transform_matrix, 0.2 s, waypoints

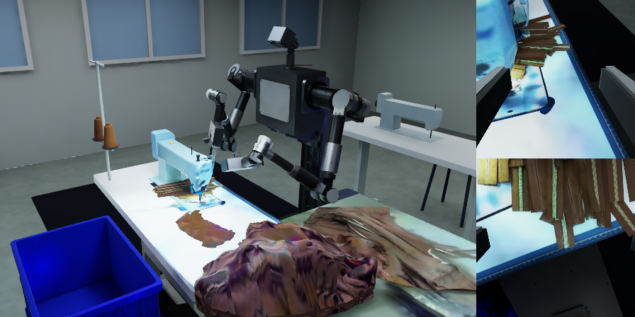R 356 -144 173, 17 -7 -98, -38 -92 0, 82. L 417 139 217, -23 -86 -46, -97 25 0, 49. Camera 1343 1538 869, -53 -78 -34, -83 56 0
right matrix: 0.907 -0.384 0.170 0.356 -0.377 -0.923 -0.073 -0.144 0.186 0.002 -0.983 0.173; gripper: 0.082
left matrix: -0.118 -0.967 -0.226 0.417 -0.446 0.255 -0.858 0.139 0.887 -0.001 -0.461 0.217; gripper: 0.049

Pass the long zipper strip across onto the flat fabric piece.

right matrix: 0.899 -0.391 0.196 0.363 -0.381 -0.920 -0.092 -0.145 0.216 0.008 -0.976 0.156
left matrix: -0.119 -0.967 -0.226 0.417 -0.445 0.255 -0.858 0.139 0.887 -0.002 -0.461 0.217
